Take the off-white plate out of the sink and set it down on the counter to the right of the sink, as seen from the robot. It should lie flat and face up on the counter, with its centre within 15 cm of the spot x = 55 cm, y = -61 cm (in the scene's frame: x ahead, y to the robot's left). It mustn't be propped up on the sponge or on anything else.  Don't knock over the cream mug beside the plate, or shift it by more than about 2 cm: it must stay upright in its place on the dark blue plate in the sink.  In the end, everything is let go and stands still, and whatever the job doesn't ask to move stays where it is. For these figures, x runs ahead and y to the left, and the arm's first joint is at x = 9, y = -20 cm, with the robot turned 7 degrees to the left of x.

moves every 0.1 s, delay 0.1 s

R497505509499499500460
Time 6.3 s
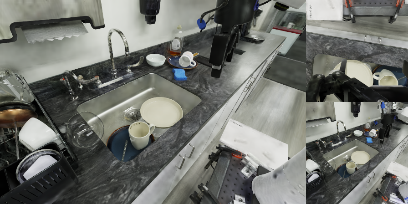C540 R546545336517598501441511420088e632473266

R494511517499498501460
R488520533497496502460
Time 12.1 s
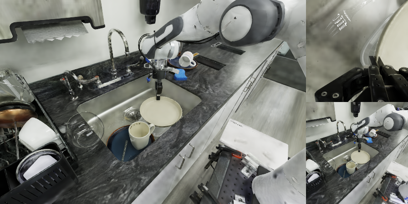C540 R513634412503591459508459409005e565514349

R502501501
R502501502
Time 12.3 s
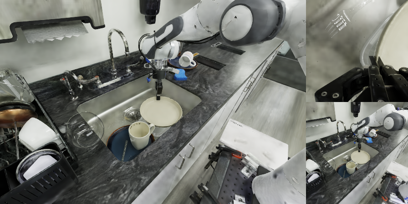C540 R513634412503591459508459409005e565514349

R501501502
R501501502
R501501502
R501501502
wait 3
R499495504
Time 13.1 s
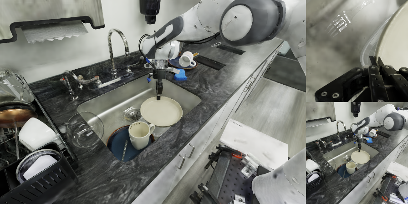C540 R514634412503591459508459409005e565514349

R499489508
R499477511
R498466514
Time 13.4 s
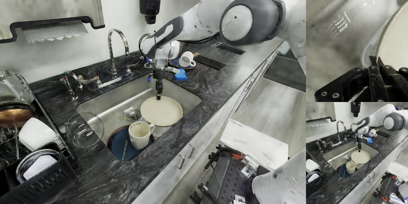C540 R514634413503592460508460409005e565514349

R499451512
R500438509
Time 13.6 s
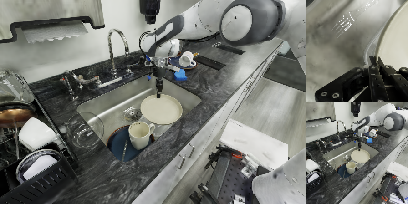C540 R514631416503592461508461408005e565514349

R504427504
R507422501
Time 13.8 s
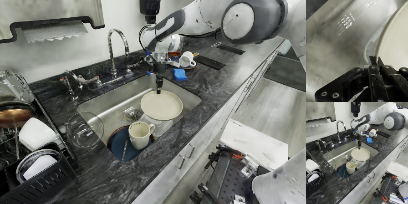C540 R513625418503592462509462408005e566512349

R511429498497501499496
R513438496497501498496
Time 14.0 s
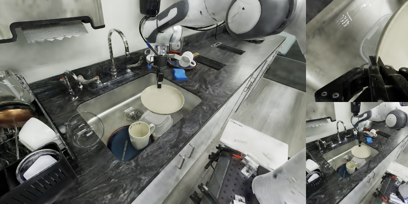C540 R514615419502592462510462408005e567509348

R511457495497501498496
R508473494497501498496
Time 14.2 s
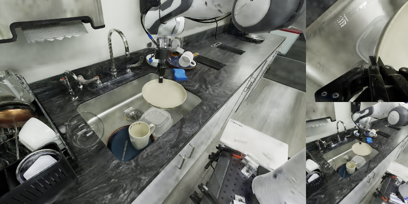C540 R515607420502592462510462408005e569505346

R505484493497501498496
R503489492497501498496
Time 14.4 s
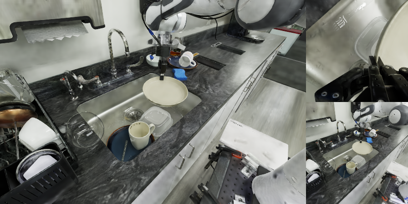C540 R516605420502593462510462408005e569504346

R503490492497501498496
R503489492497501498496
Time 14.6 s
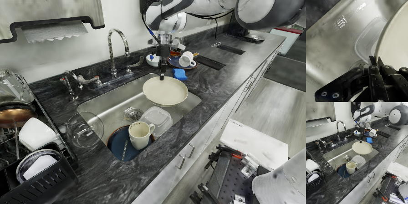C540 R516605420503592462510462408005e569504346

R502490494
R500490497
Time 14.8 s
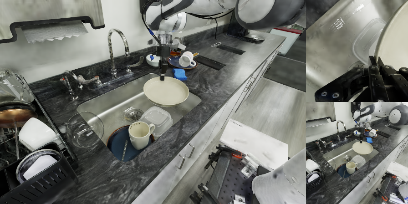C540 R517604419504592461509460409005e569504346

R499492499
R499495501
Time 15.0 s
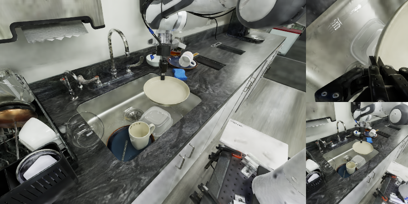C540 R517603418504591460509460409005e570503346

hold
hold
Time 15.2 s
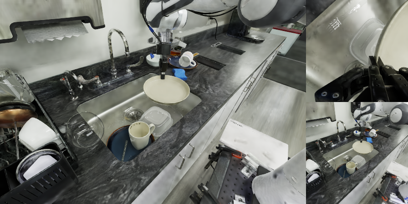C540 R517601418504591460508459409005e570503346

R499503501
R499503500
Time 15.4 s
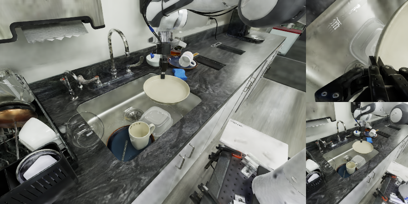C540 R517601418504591460508459409005e570503346

R499503500
R499503501
R500503501
R500503501
R500503501
R500502501
R500502501
hold
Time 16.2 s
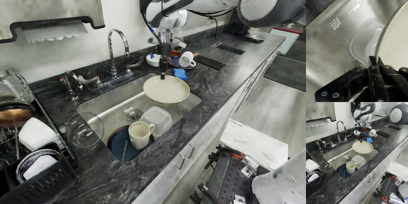C540 R517602418504591459508459409005e570503346

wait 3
R511498502500505500496
R523496503500510501496
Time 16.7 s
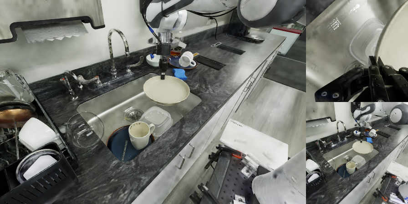C540 R517602418504591459508459409005e570503346

R544493504500518501496
R559490502499525502496
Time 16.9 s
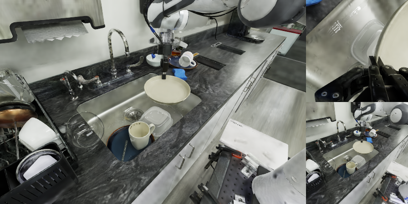C540 R520602420503591460504460409005e572503346

R574486499499531503496
R582483496499534504496
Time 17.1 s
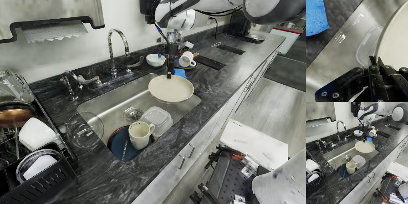C540 R529602423499591460493460409005e575500346

R586484495499535504496
R586485493499536504496
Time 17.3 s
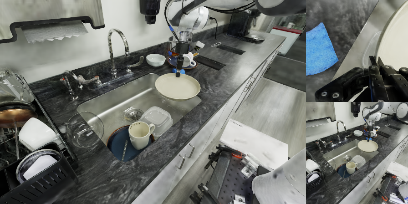C540 R542601425492591460478460411005e581496345

R584488495499536504496
R581491497499536504496
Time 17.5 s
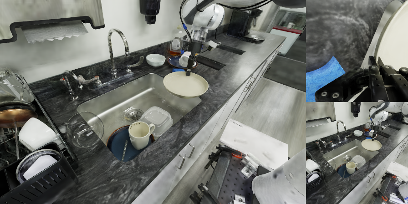C540 R557599427485591462463459416005e587492344

R579493501500535504496
R577495505500534504496
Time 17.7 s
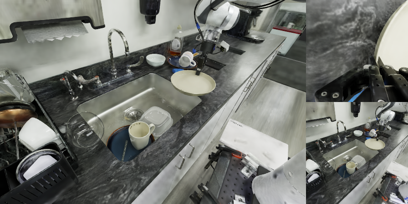C540 R571599428478591464450458424005e592489343

R574497510500532504496
R570498515500530504496
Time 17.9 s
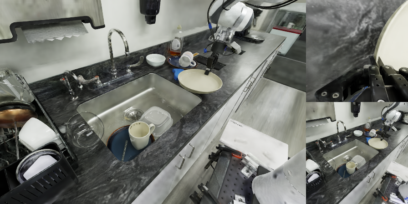C540 R584599430473591468438458433005e597488342

R563501522500526503496
R556505529500522503496
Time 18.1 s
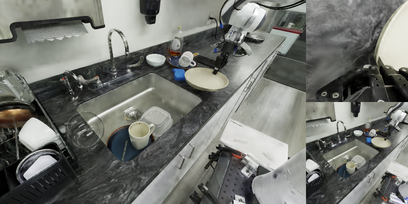C540 R596598432467590472430457443005e601488343

R546510537500515502496
R539514543500509502496
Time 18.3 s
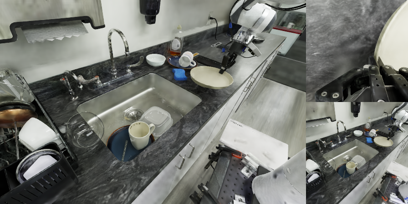C540 R606599436464590476425457450005e605489345

R530518543499505502496
R524520542499502502496
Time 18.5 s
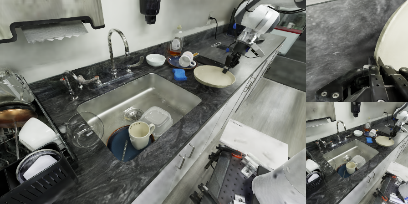C540 R613601441464591478422458453005e607493348

R517522537
R512523533
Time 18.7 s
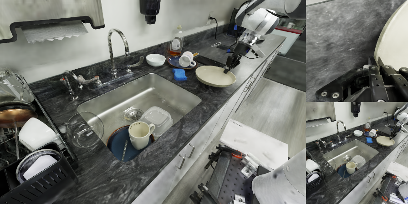C540 R617604446464591478422458454005e609499353

R506522526500501503496
R502521520500501503496
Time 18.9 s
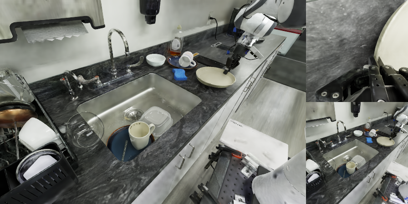C540 R619608450464591478422458454005e611505357

R499515513500501504496
R497510509500501504496
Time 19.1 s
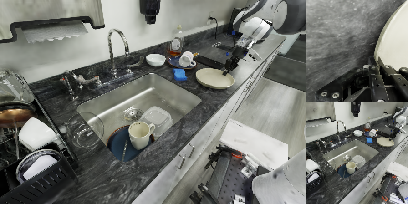C540 R620611452464591478422458454005e612509359

R498507506500501503496
R498507504
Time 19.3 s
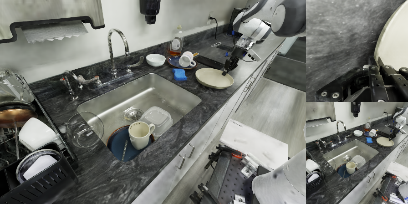C540 R620612453463590478422457454005e612510360

R498507503
R498507503
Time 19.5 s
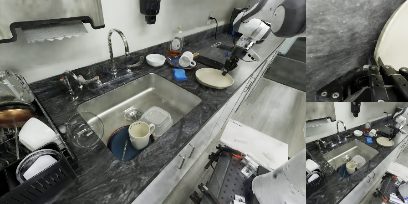C540 R620612453463590478422457454005e612511360

R498507502
R498506502
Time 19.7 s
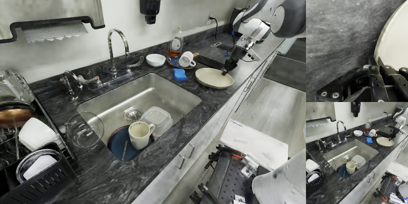C540 R620612454463590478422457454005e612511360

R499506501
R499506501
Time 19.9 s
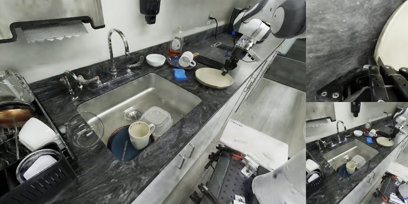C540 R620612454462590478423456455005e613511360

R499506501
R499506501
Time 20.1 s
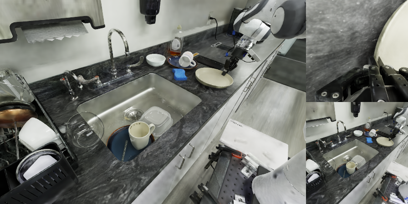C540 R620612454461590478423455455005e613511360

R499506501
R499505501500500500526
R499505501500500500526
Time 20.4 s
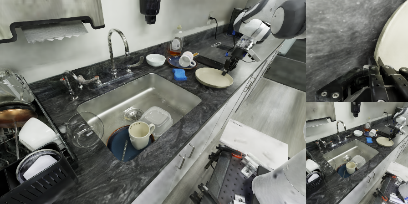C540 R620612454461590478423455455005e613512360

R499505501500500500525
R499501502501500500515
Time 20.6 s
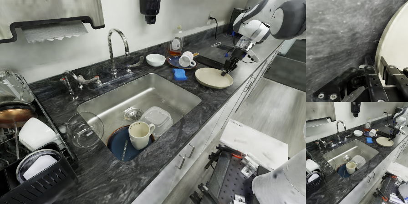C540 R620613453461589477423455455019e613512361

R500500500500500500507
R500500500
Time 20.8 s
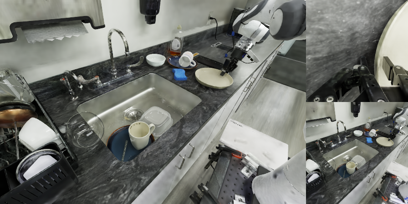C540 R619613453461589477423455455031e613513361

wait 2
R503492502
R506484503
R509469504
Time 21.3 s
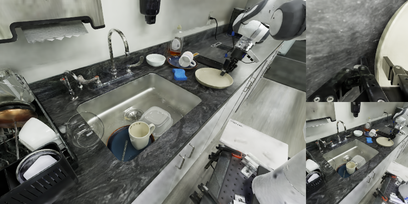C540 R620613454461589477423455455030e613513361

R512455504
R512443502500500500540
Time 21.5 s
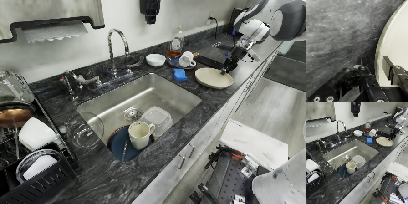C540 R620611455461589477423454455030e614513361

R511437499500500499540
R508439495499500499540
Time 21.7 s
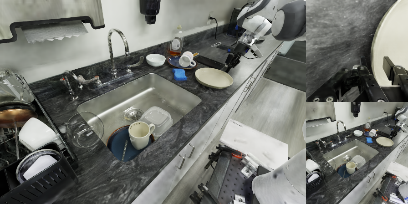C540 R622604456460589478423454455037e615513361

R506444491499499498540
R504459491499499498538
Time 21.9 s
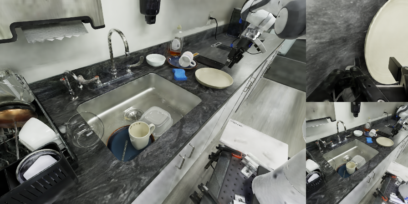C540 R623597457459589478424454455055e616511360

R503474491499499498529
R503484491498500498520
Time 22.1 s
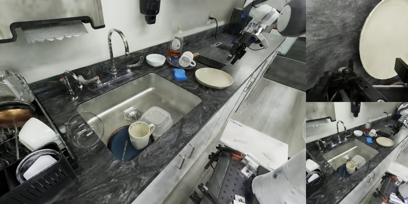C540 R623592457459589478424454454072e617510359

R503489491498500498511
R503490491
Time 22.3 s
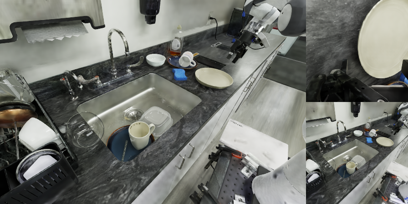C540 R623591457459589478424454455087e617510359

R503490492
R503490493
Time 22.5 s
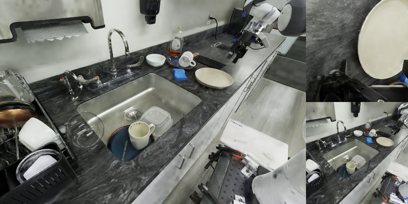C540 R623591456460589478424454455088e617509359

R501490494
R500493495
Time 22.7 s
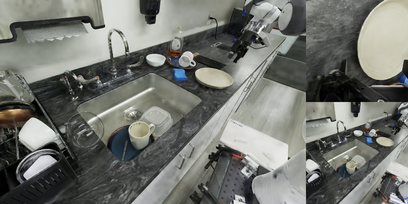C540 R624589455461589477423454455088e617509358

R499497496
R499501497
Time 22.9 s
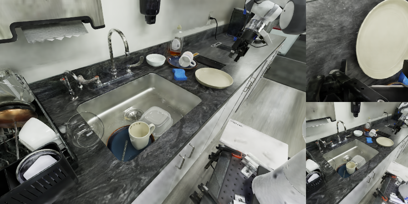C540 R624588455461589477423455455088e617508358

R499503497
R499504499
